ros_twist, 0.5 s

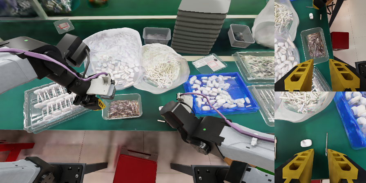R 236 -158 40, 61 -4 -79, -13 -99 -6, 28. L 242 125 150, -8 -48 -87, -99 13 2, 34. Camera 61 -5 546, 48 2 -88, 1 -100 -2

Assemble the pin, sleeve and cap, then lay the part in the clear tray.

right_twist: {linear: {x: -0.001, y: 0.001, z: 0.000}, angular: {x: 0.00, y: 0.00, z: -0.01}}
right_gripper: {position: 0.029}
left_twist: {linear: {x: -0.001, y: 0.000, z: 0.001}, angular: {x: 0.00, y: -0.01, z: -0.01}}
left_gripper: {position: 0.033}
